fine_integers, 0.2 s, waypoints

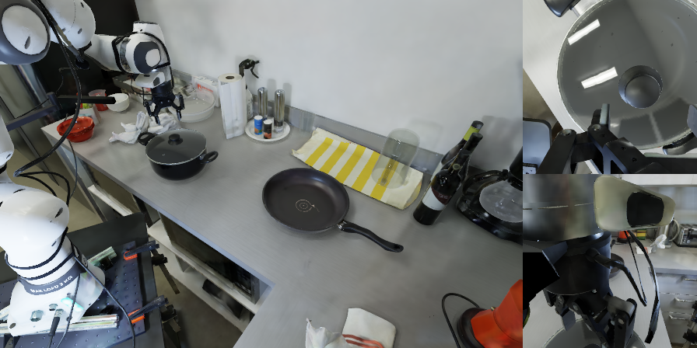R 373 458 224, -2 -2 -100, 100 8 -2, 70. Camera 318 -521 770, 31 68 -67, 91 -42 0
37325,45815,22370,-21313,-23029,401,7002

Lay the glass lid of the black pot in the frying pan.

37554,45164,18328,-21213,-23174,122,7014
